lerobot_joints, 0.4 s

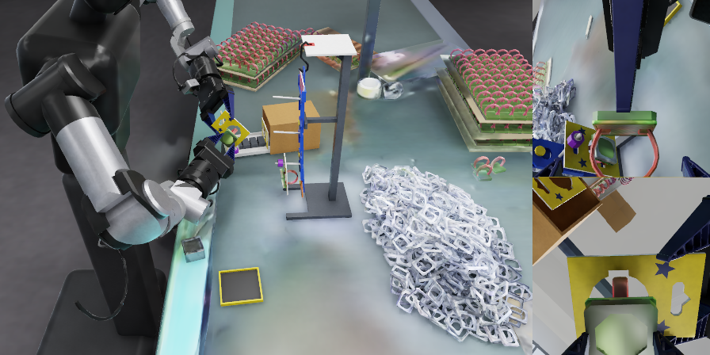R joints -44 -49 88 -104 118 31 -71, 290 81 196, 31 95 -9, -72 29 63, 40. L joints -28 94 -68 -121 -161 29 -64, 280 138 216, 28 -89 -36, -63 12 -77, 73. Camera 384 -1032 962, 1 78 -63, 100 -2 -1
{"right_j1.pos": -43.6, "right_j2.pos": -49.2, "right_j3.pos": 88.1, "right_j4.pos": -104.4, "right_j5.pos": 118.1, "right_j6.pos": 31.2, "right_j7.pos": -71.3, "right_grip.pos": 39, "left_j1.pos": -27.7, "left_j2.pos": 93.8, "left_j3.pos": -67.9, "left_j4.pos": -120.8, "left_j5.pos": -160.8, "left_j6.pos": 28.9, "left_j7.pos": -63.9, "left_grip.pos": 71}

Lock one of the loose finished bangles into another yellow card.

{"right_j1.pos": -43.8, "right_j2.pos": -45.9, "right_j3.pos": 86.6, "right_j4.pos": -102.4, "right_j5.pos": 116.6, "right_j6.pos": 29.3, "right_j7.pos": -72.7, "right_grip.pos": 27, "left_j1.pos": -27.7, "left_j2.pos": 93.8, "left_j3.pos": -67.9, "left_j4.pos": -120.7, "left_j5.pos": -160.8, "left_j6.pos": 28.9, "left_j7.pos": -63.9, "left_grip.pos": 60}
